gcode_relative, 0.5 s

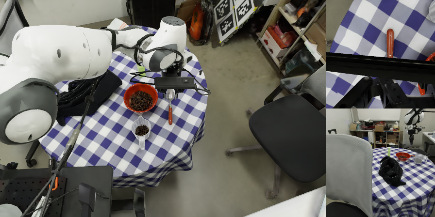R 463 -558 150, -20 1 -98, 6 100 0, 40. Camera 11 -503 921, 46 -2 -89, -5 -100 0

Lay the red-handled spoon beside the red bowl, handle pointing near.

G91 G1 X0.4 Y-0.7 Z-0.3 A0.1 B-0.2 C-0.1 S40.2
